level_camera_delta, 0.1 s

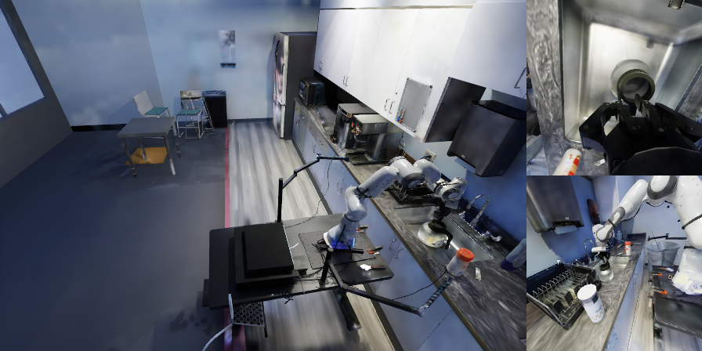R 1228 1213 1243, -4 100 -2, 95 5 30, 36. Camera 1280, 0 56 83, 100 0 0

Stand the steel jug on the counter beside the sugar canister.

R496500498501513504501
